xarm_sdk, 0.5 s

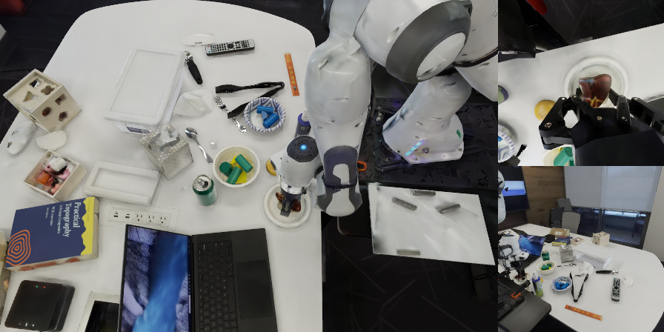R 324 169 23, -1 -1 -100, 21 98 -1, 68. Camera 416 544 994, 4 -45 -89, -100 -8 0
arm.set_servo_cartesian([324.1, 169.2, 23.1, -179.2, -0.3, 167.6])
arm.set_gripper_position(663)

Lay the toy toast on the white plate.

arm.set_servo_cartesian([325.9, 176.2, 16.0, -180.2, -0.2, 168.0])
arm.set_gripper_position(791)
